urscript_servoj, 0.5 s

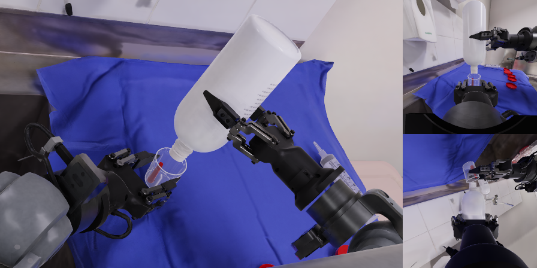R joints 66 -41 -126 130 -114 -6 8, 435 -233 241, 90 43 -1, -41 86 31, 82. L joints 46 -70 19 -106 -17 26 15, 408 -199 99, 41 -87 -26, -91 -42 0, 47. Camera 4 213 702, 51 -55 -66, -34 -84 43
servoj([1.1506, -0.7143, -2.1995, 2.2699, -1.9870, -0.0985, 0.1406]) # right
rq_move(22) # right
servoj([0.8071, -1.2220, 0.3313, -1.8461, -0.2937, 0.4467, 0.2601]) # left
rq_move(122) # left

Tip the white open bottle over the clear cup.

servoj([1.1408, -0.7148, -2.2134, 2.2919, -2.0720, -0.1205, 0.1086]) # right
rq_move(66) # right
rq_move(130) # left
